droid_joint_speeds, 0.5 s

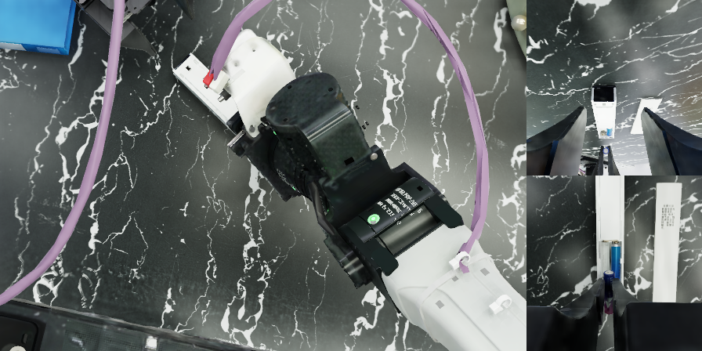R joints 48 98 56 -5 -7 -7, 274 16 60, 37 58 -72, 84 -54 1, 9. L joints -16 124 101 -69 6 -73, 371 151 57, -5 -10 -99, 86 -52 1, 51. Camera 143 -9 767, 13 3 -99, 22 -98 0

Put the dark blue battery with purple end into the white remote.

[0.00, 0.01, 0.01, -0.01, -0.01, 0.00, 1.00, 0.00, -0.01, -0.01, 0.00, 0.00, 0.00, 0.44]
